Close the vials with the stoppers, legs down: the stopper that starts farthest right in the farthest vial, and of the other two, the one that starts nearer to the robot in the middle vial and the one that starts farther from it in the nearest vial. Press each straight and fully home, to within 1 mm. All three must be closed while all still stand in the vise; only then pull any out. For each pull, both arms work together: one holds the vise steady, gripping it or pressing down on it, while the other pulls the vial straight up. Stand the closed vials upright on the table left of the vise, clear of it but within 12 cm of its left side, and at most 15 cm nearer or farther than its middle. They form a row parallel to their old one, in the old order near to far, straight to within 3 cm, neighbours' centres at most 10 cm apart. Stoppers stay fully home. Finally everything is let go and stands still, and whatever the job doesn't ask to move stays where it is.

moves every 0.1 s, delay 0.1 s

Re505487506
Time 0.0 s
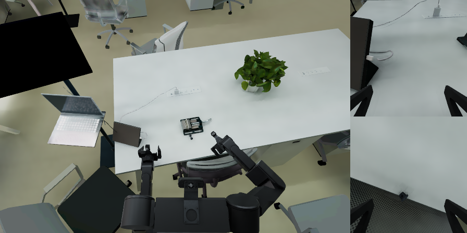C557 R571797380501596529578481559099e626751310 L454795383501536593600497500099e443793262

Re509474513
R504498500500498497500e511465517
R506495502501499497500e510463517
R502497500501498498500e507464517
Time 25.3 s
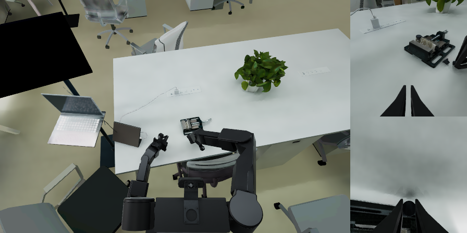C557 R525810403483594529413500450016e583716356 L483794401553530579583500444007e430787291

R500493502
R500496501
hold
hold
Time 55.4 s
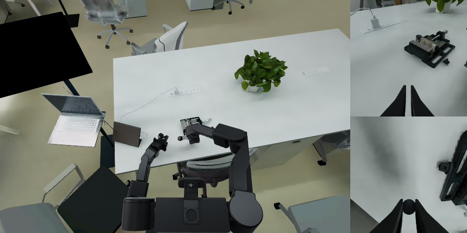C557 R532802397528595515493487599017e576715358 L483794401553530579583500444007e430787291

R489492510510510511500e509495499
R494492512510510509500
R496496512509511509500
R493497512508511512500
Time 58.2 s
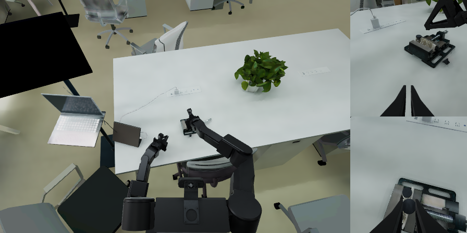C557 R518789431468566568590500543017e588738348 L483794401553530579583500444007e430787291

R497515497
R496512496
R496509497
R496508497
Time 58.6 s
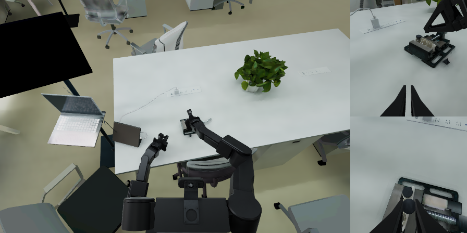C557 R518791431468566568590499543017e587740348 L483794401553530579583500444007e430787291

R496509497
R496508497
R497508497
R500504499
hold
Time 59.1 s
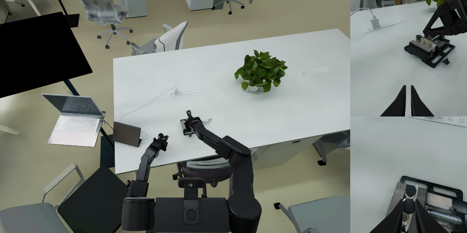C557 R517793430467566567590500543017e587741348 L483794401553530579583500444007e430787291

hold
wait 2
R499503500
R498506501501500500500
R497506500
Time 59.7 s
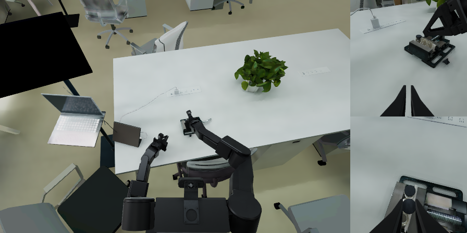C557 R517794430468566568590500543017e586741347 L483794401553530579583500444007e430787291

R497507499501500500500
R498506500
R499507500
R499506499501500500500
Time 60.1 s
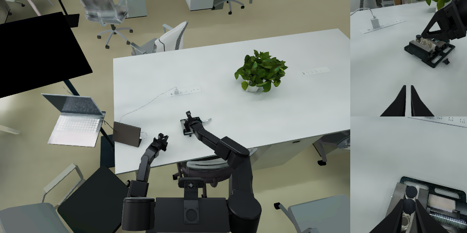C557 R516796431467565569590500543017e585742347 L483794401553530579583500444007e430787291

R499504499
R499503498
hold
hold
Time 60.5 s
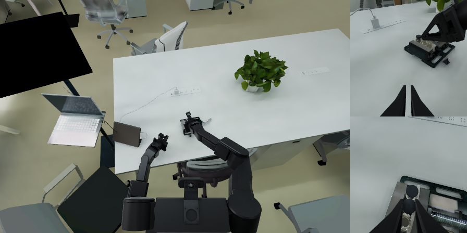C557 R516797431467564570590500543017e585743347 L483794401553530579583500444007e430787291

hold
R500501499
R500502500
R500504500
R501506499
R500506498
R501506498
R501505499
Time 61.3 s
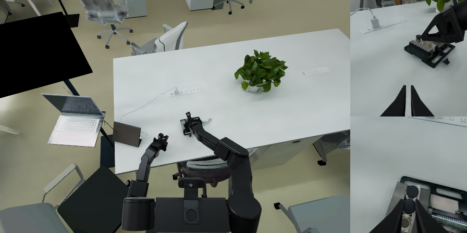C557 R516797431467563570590500543017e584743347 L483794401553530579583500444007e430787291

R501504499
R501504499
R501503499
R501503499
R501503499
R501503499
R501503499
R501503499
R501503499500500500532
R501503499500500500532
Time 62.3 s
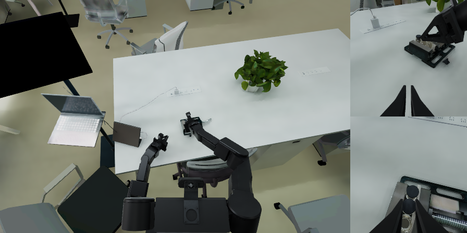C557 R516798431467563570590500543022e584744347 L483794401553530579583500444007e430787291

R500502499499500500522
R498495501
R498492503
R498492503
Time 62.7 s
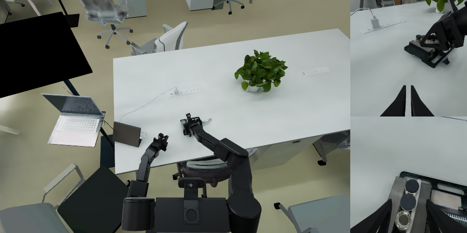C557 R516800430468565569590499543048e584744347 L483794401553530579583500444007e430787291

R499494502
R499483502
R499472502
R499470499495502501500
R504476497488505500500
R508486494485507499500
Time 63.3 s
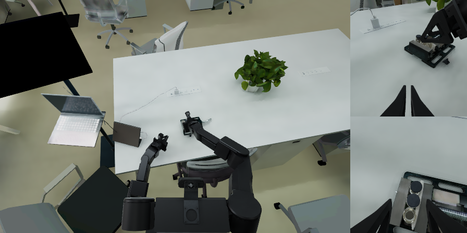C557 R515795428470571564591502541048e585741348 L483794401553530579583500444007e430787291

R508493491485508499500
R505497489485507499489
R503499488485507499489
R501497489486508498493
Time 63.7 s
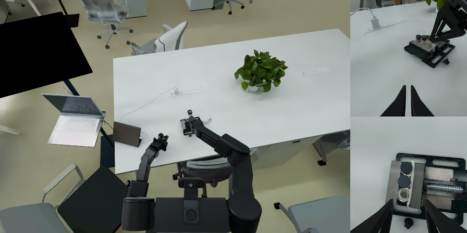C557 R520796422479586547596508528040e585738349 L483794401553530579583500444007e430787291

R501498489486508497500
R504501489485508496500
R508503491485509495500
R509506491486510494500
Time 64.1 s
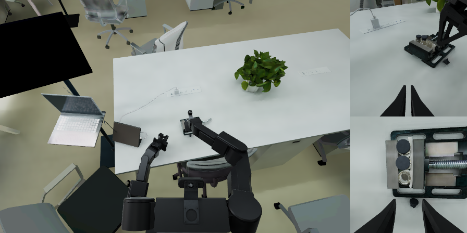C557 R521797416487595527598509515036e581736351 L483794401553530579583500444007e430787291

R507507492487509494500
R504504495492505496500
R504504500495504496500
R504506501494505496500
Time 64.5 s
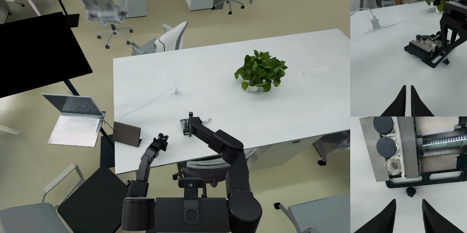C557 R523800412495599512600505504036e575734353 L483794401553530579583500444007e430787291

R503507501494505497500
R502506501495504497500
R504504502496504497500e489490505
R504504503498503498500e492491504
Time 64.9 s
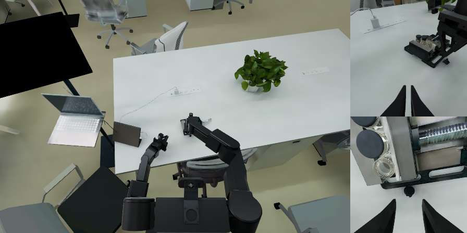C557 R523804410498600503600502499036e571733354 L483794401553530579583500444007e430787291

R504503506
R503503503
R502503501
R500502500
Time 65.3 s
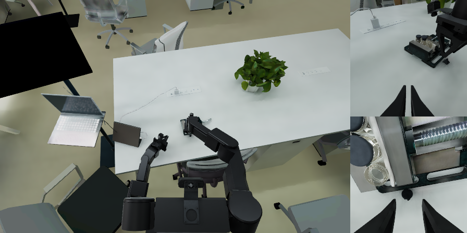C557 R524805411499600503600501497036e569732355 L483794401553530579583500444007e430787291

hold
hold
hold
hold
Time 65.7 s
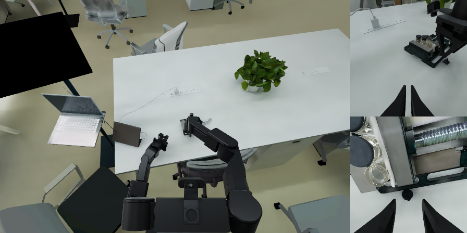C557 R524805411500600503600500497036e569732355 L483794401553530579583500444007e430787291

hold
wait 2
R499505499
R499509499
R499507498
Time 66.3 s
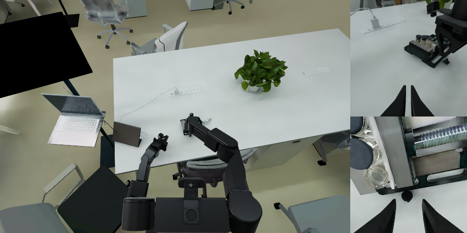C557 R524805412500600504600500497036e568732355 L483794401553530579583500444007e430787291

R499510496
R499512495
R499513495
R499510496
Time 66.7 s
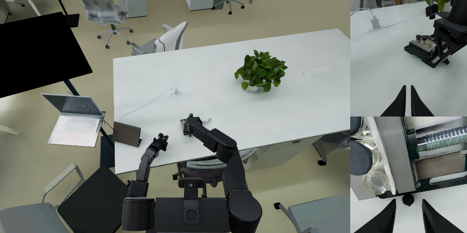C557 R523807412500600504600500497036e567733355 L483794401553530579583500444007e430787291

R500509497499500500493
R500509497499500500493
R500509496
R500507496
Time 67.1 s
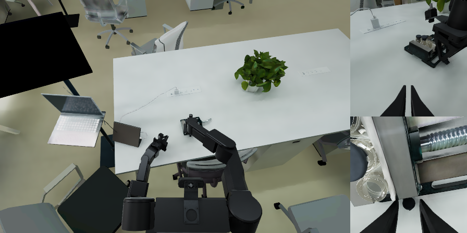C557 R523809412500600504600500497029e566734355 L483794401553530579583500444007e430787291

R500504497
R500504497
R500504497
R500504497
R500502498
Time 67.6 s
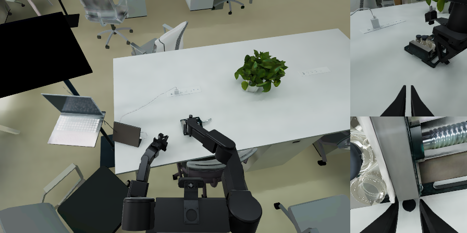C557 R523810411500600503600500497029e566734354 L483794401553530579583500444007e430787291

hold
hold
R500500499
R500499499
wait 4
R501499500
R500498500
R500498500
R500498501
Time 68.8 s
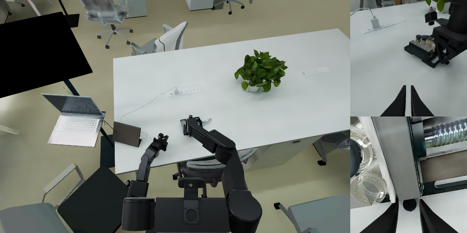C557 R522810411500600503600500497029e566734354 L483794401553530579583500444007e430787291

R501498501
R502498501
R501499501
R502499502
R502499502
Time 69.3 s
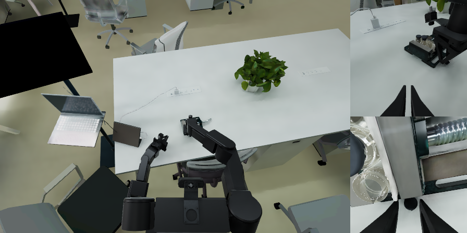C557 R522810411500600503600500498029e566734354 L483794401553530579583500444007e430787291

R502499502
R502499502
R501499502
R501499501
hold
R500499500500500500483
R500499501501500500483
R500500500500500500492
hold
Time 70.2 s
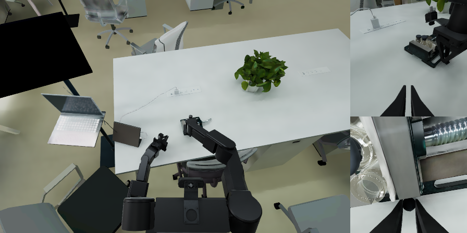C557 R523810411500600503600500497017e566734354 L483794401553530579583500444007e430787291

hold
hold
R499496500500500500506
R500492500
R499488500
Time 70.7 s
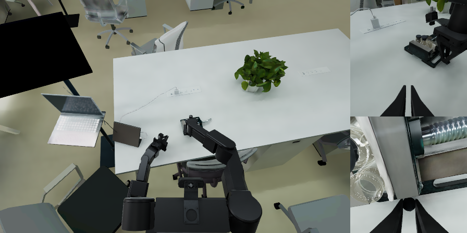C557 R523810411500600502600500497016e566734354 L483794401553530579583500444007e430787291

R498483502
R497486504
R497491503
R498496501
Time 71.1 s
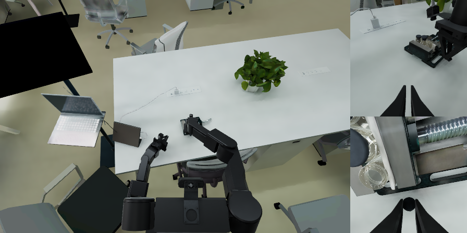C557 R523807411500600502600500496016e568733355 L483794401553530579583500444007e430787291

R498497501
R499497501
R499497501
R499497501
R500498502
R500499501
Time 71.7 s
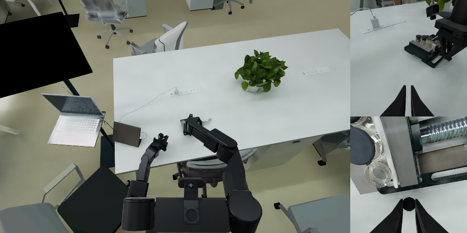C557 R523806411500600503600500497016e568732355 L483794401553530579583500444007e430787291

hold
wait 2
Re498486504
Re494473508
R506496505503499497500e490465510
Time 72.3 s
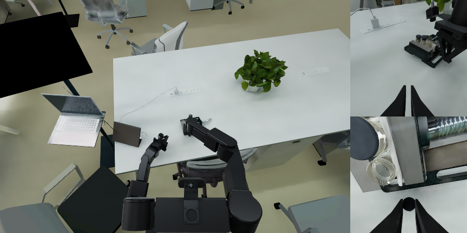C557 R521807410498600501600502497016e567730356 L483794401553530579583500444007e430787291

R504497504e487464509
R506499504502499497500e486471506
R506499506504499496500
R503497509505500498500
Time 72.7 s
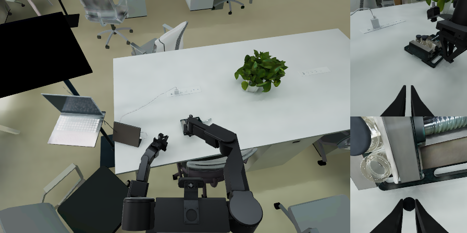C557 R522807409499600500600501497016e564721358 L483794401553530579583500444007e430787291

R500497505
R501498503
R500499502
hold
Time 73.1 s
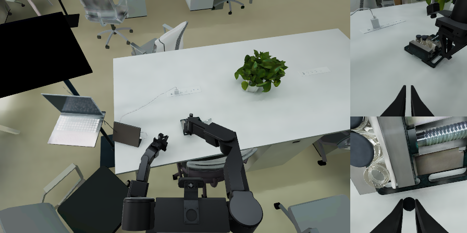C557 R523806411500600504600500497016e563718359 L483794401553530579583500444007e430787291

hold
hold
hold
hold
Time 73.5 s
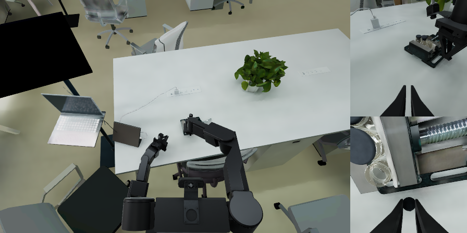C557 R523806411500600503600500497016e563718359 L483794401553530579583500444007e430787291

R500492501505497502500
R500484501511494505500
R500481500513492508500
R502484501514493509500
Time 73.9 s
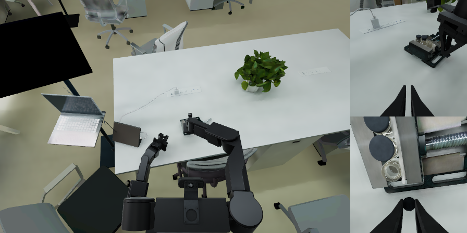C557 R522803412496599515600504503016e568716359 L483794401553530579583500444007e430787291

R498486502515492508500
R493488500514491508500
R494491501514492507500
R497492503515493507500
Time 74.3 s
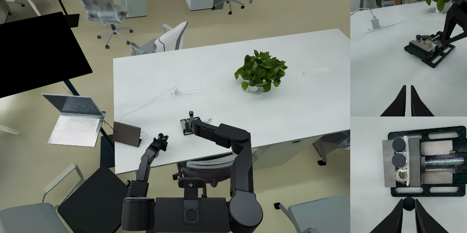C557 R521796416484591537598510516016e580715357 L483794401553530579583500444007e430787291

R499495502514494506500
R500499500514494506500
R498498501515494506500
R499498501514494505500
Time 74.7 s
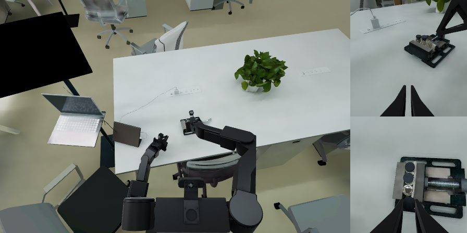C557 R519790421473577558595511529016e586717355 L483794401553530579583500444007e430787291

R499497503515495504500
R500497504515496504500
R501507500515496504500
R504515499514496503500
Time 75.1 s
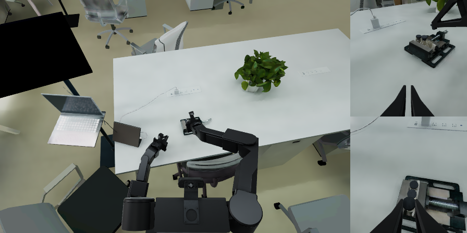C557 R517785425464558573592507540016e590720353 L483794401553530579583500444007e430787291

R506519495506498501500
R508517497501501500500
R509514501
R508516501501502500500
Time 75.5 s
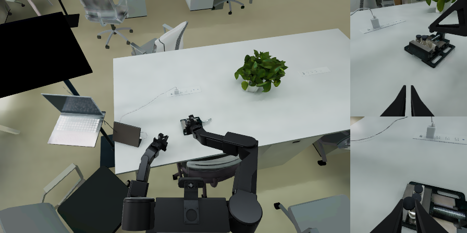C557 R516787424459548577589505544016e590725352 L483794401553530579583500444007e430787291

R506517499
R504518498500502500500
R502513498
R501511497
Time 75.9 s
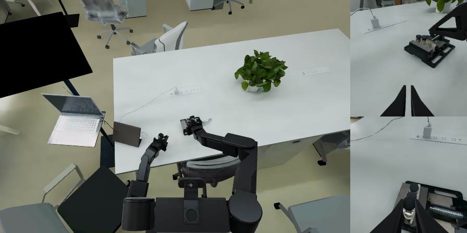C557 R517790425460546579590504543016e590727352 L483794401553530579583500444007e430787291

R502508497
R502507498
R502507498
R502506498
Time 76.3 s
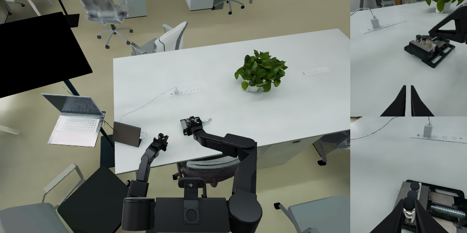C557 R517791424460547579590504543016e590727351 L483794401553530579583500444007e430787291

R501504499
hold
hold
hold
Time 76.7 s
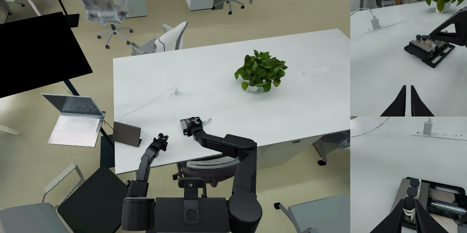C557 R517793424461547579590504543016e590728351 L483794401553530579583500444007e430787291

hold
R499502501
R499505502501500500500
R498504502
R498505501
R498504501501500500500
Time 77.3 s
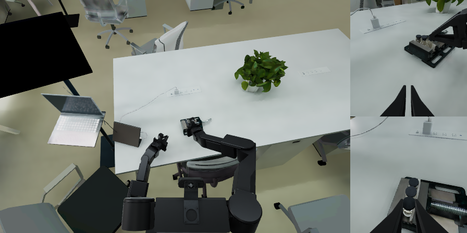C557 R517794425461547579591504542016e589730351 L483794401553530579583500444007e430787291

R499504501
R499506499501500500500
R499503500
R499502499
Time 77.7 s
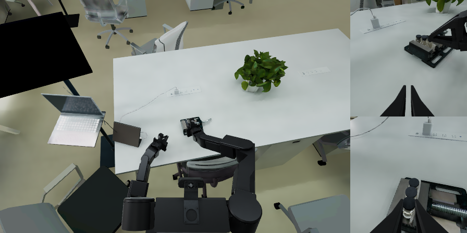C557 R517795425461545580591503542016e588731351 L483794401553530579583500444007e430787291

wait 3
R499502499
R499502499
R499505498
R500507498
R501508499
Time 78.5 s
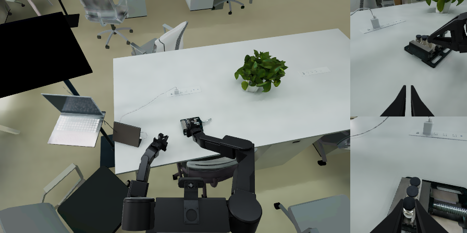C557 R517796425461545581591503542016e588731351 L483794401553530579583500444007e430787291

R501506499
R501505499
R500504499
R500504499
R500504499
R500504499
R500504499
R500503499
R501504499500500500533
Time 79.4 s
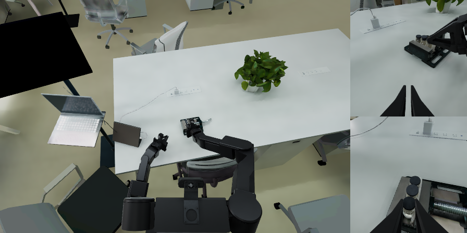C557 R517797425461544581591503542016e587732351 L483794401553530579583500444007e430787291

R500503498500500500533
R501503499499501499522
hold
R499496501
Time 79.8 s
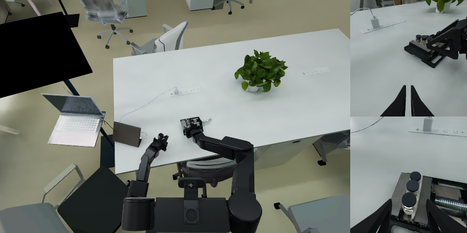C557 R517799424461545580591503542048e587733351 L483794401553530579583500444007e430787291

R499496501
R500498500
R500487500
R500476501
R508474503498496499500 L511497509496497502500
R523482506495494496500 L522494518492494503500
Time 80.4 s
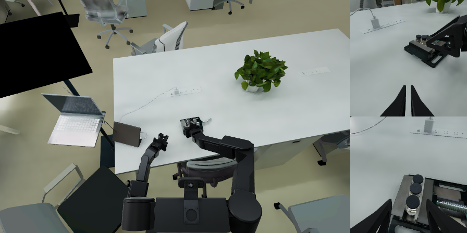C557 R515795423460547579590503543048e588731351 L482795401552533579584500445007e431787292

R533492509496497495500 L532486520496496501500
R536500510496497495500 L537484520496496500500
R535506508494494494500 L531492520492493502500
R537505512496497494500 L530492518494495501500
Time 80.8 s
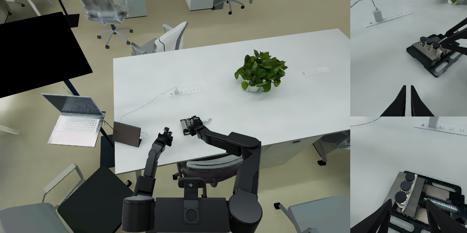C557 R522794423454556569585504553048e594724351 L490793409542543580589499454007e441787299

R540508517498499494460 L534489519494495501500
R533515513496497494460 L530495520491493503500
R528516511497498494466 L533493517494496500500
R520509510500501496487 L535492518494495501500
